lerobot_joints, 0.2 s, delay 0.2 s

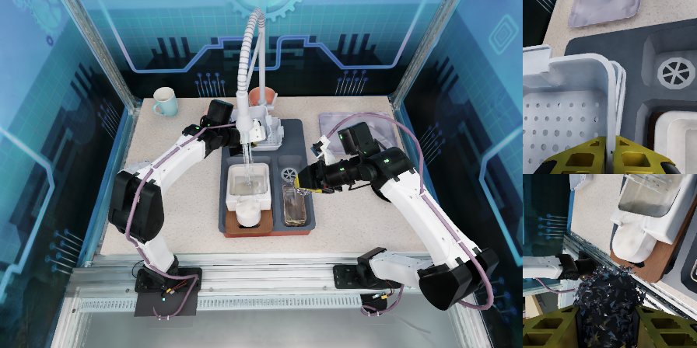R joints 25 66 70 -62 -43 28, 186 -91 274, 6 79 -61, 21 -61 -76, 31. L joints -26 100 80 -25 24 54, 398 35 192, 40 -64 -65, -90 -15 -41, 3. Camera -166 13 940, 50 0 -86, -1 -100 -1
{"right_j1.pos": 25.2, "right_j2.pos": 66.2, "right_j3.pos": 70.4, "right_j4.pos": -61.7, "right_j5.pos": -43.3, "right_j6.pos": 28.3, "right_grip.pos": 33, "left_j1.pos": -25.7, "left_j2.pos": 99.8, "left_j3.pos": 79.8, "left_j4.pos": -25.2, "left_j5.pos": 24.2, "left_j6.pos": 54.0, "left_grip.pos": 3}

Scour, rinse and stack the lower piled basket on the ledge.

{"right_j1.pos": 25.2, "right_j2.pos": 66.2, "right_j3.pos": 70.4, "right_j4.pos": -61.7, "right_j5.pos": -43.3, "right_j6.pos": 28.3, "right_grip.pos": 0, "left_j1.pos": -25.8, "left_j2.pos": 108.7, "left_j3.pos": 90.4, "left_j4.pos": -30.5, "left_j5.pos": 29.3, "left_j6.pos": 57.2, "left_grip.pos": 0}
